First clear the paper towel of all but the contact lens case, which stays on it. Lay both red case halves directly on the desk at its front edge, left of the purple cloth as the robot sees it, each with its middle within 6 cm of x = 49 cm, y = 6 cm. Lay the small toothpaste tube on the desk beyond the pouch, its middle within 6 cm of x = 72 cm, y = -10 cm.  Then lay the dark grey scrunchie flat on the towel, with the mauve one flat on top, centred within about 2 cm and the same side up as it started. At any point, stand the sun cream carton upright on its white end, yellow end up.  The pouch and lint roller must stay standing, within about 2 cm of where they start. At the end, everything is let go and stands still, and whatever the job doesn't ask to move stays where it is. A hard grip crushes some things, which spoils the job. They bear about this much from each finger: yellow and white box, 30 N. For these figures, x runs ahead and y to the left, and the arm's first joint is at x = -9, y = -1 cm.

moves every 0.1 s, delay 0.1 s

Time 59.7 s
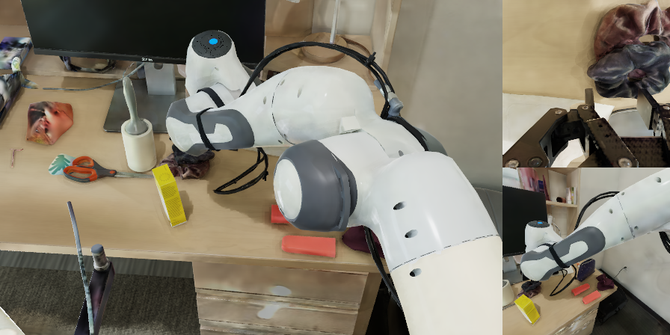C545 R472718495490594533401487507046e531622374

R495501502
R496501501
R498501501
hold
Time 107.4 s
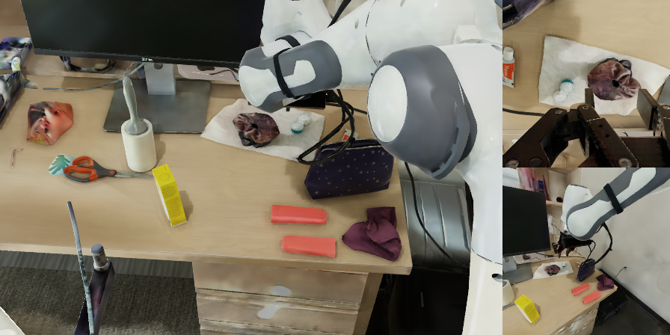C545 R510686486496594534400495502046e552583361

done
